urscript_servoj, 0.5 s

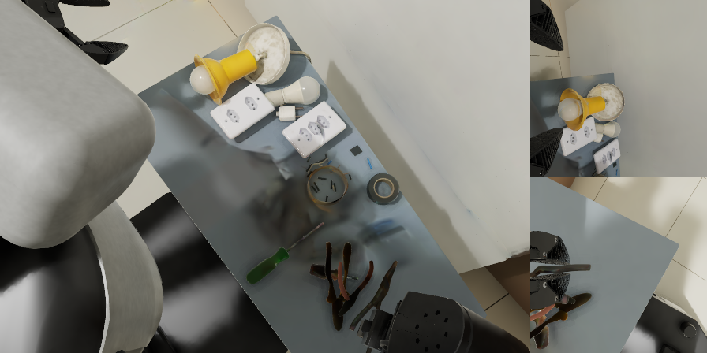R joints -95 -69 122 -113 69 -56 30, 293 -326 84, 0 0 -100, -49 87 0, 10. L joints 56 6 50 -160 28 50 -33, 264 352 244, 78 -18 -59, -23 -97 0, 92. Camera 151 -201 971, 18 24 -95, 79 -61 0
servoj([-1.6645, -1.1972, 2.1326, -1.9741, 1.1995, -0.9726, 0.5317]) # right
rq_move(229) # right
servoj([0.9790, 0.1082, 0.8732, -2.7869, 0.4814, 0.8643, -0.5761]) # left
rq_move(0) # left

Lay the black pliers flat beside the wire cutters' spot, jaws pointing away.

servoj([-1.6640, -1.1750, 2.1297, -1.9902, 1.1236, -0.9539, 0.6103]) # right
rq_move(255) # right
